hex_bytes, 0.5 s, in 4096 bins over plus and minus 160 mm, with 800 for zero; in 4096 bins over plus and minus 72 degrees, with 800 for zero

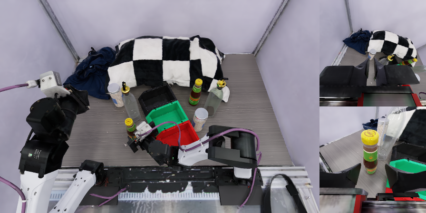R -122 748 295, -67 13 73, 74 -4 68, 79. L -282 504 343, -8 19 98, 96 -25 13, 17. Camera 854, -2 87 49, 100 3 0

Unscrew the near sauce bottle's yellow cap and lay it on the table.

72D80A88A7F77E97F342C800800800800800800D10
